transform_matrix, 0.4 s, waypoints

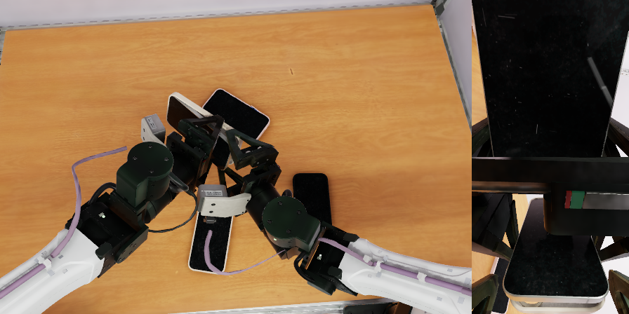R 290 -7 202, 87 47 -17, 29 -22 93, 91. L 324 21 203, 70 -59 -40, 31 -25 92, 75. Camera 58 -6 816, 35 -2 -94, -7 -100 -1
right matrix: -0.399 0.295 0.868 0.290 0.856 -0.218 0.468 -0.007 0.328 0.930 -0.165 0.202; gripper: 0.091
left matrix: 0.639 0.312 0.703 0.324 0.769 -0.253 -0.587 0.021 -0.005 0.916 -0.402 0.203; gripper: 0.075

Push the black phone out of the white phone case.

right matrix: -0.404 0.285 0.869 0.292 0.851 -0.232 0.471 -0.001 0.336 0.930 -0.149 0.208; gripper: 0.092
left matrix: 0.639 0.312 0.703 0.324 0.769 -0.253 -0.587 0.021 -0.005 0.916 -0.401 0.203; gripper: 0.060
